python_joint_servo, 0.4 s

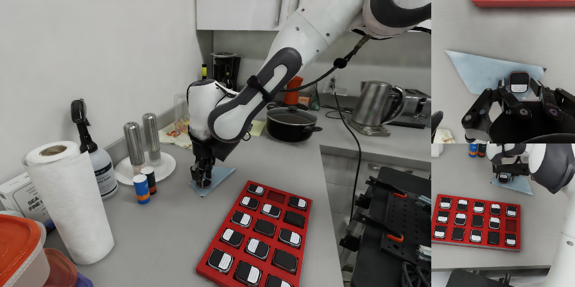R joints 9 52 11 -91 -16 141 15, 649 222 19, 0 0 -100, -23 97 0, 56. Camera 248 645 483, 56 -67 -48, -76 -65 2
arm.servo_j([0.153, 0.907, 0.193, -1.580, -0.285, 2.461, 0.264])
arm.gripper.move(0.056)

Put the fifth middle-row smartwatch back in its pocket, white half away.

arm.servo_j([0.167, 0.915, 0.182, -1.568, -0.262, 2.461, 0.245])
arm.gripper.move(0.055)
